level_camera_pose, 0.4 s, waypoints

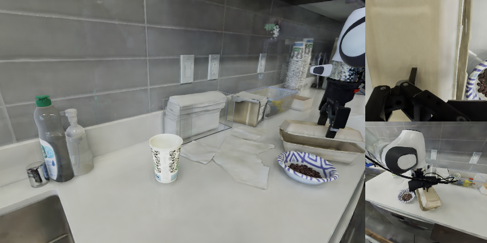R 463 245 567, 1 100 8, -33 7 -94, 89. Camera 345, 1 36 93, 100 -2 0
R616561392501600508467507406089

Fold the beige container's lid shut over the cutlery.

R615562389503600507466508406089
